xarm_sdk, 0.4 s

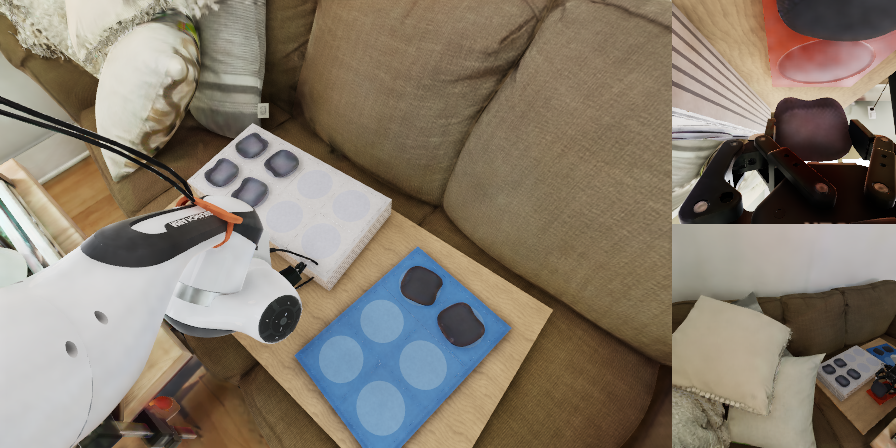R 281 -57 255, 1 85 -53, -100 2 2, 74. Camera 278 -518 880, 30 42 -86, 70 -71 -11
arm.set_servo_cartesian([281.4, -57.5, 255.2, 177.7, 57.9, -93.1])
arm.set_gripper_position(721)

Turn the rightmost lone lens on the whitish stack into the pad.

arm.set_servo_cartesian([278.3, -55.4, 260.6, 180.0, 57.9, -90.9])
arm.set_gripper_position(340)
